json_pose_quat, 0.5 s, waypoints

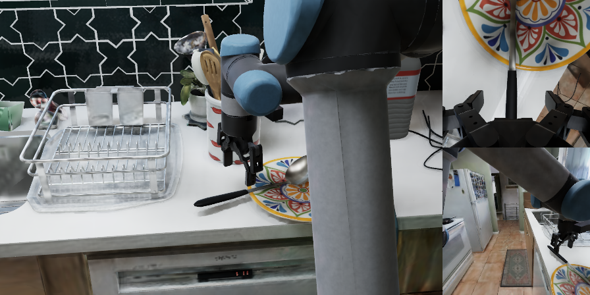R 463 408 84, 0 -1 -100, -67 -74 0, 85. Camera -444 169 694, 83 25 -50, 29 -96 0
{"arm": {"position": [0.463, 0.408, 0.084], "rotation": [0.003, 0.933, -0.360, 0.002], "gripper": 0.085}}

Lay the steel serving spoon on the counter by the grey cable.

{"arm": {"position": [0.466, 0.412, 0.033], "rotation": [0.001, 0.930, -0.368, 0.000]}}
